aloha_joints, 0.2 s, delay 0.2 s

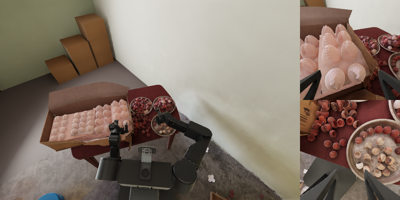R joints -69 33 76 -105 -77 -33 73, 459 -71 193, 21 30 -93, 60 -79 -12, 46. L joints 7 -8 7 142 9 3 -80, 364 247 284, 93 2 -36, 3 -100 1, 99. Camera -110 -20 1204, 63 4 -78, 7 -100 1
[0.115, -0.145, 0.120, 2.476, 0.165, 0.057, -1.393, 0.99, -1.199, 0.572, 1.331, -1.827, -1.351, -0.568, 1.267, 0.46]

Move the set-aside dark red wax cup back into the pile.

[0.115, -0.145, 0.120, 2.476, 0.165, 0.057, -1.393, 0.99, -1.225, 0.588, 1.331, -1.841, -1.347, -0.575, 1.273, 0.46]
